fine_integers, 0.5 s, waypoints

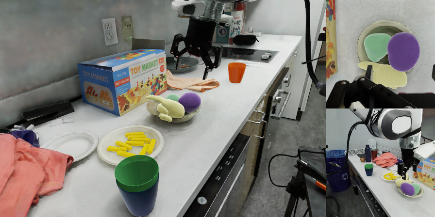R 557 -160 149, 21 -3 -98, -97 13 -22, 88. Camera 377 459 361, 37 -81 -45, -92 -39 -4
55695,-15982,14878,-19708,22452,-2435,8796

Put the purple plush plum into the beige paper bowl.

55968,-16132,15624,-19740,22512,-2367,8800
